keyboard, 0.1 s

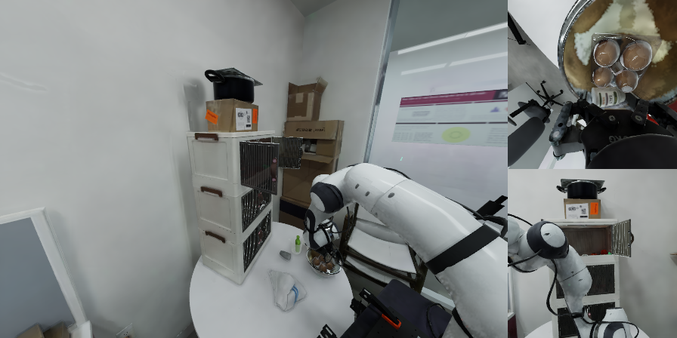R 459 778 721, 37 92 -8, -42 25 87, 87. Camera 831, 0 26 96, 100 2 0

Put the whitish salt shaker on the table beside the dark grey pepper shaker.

> x40
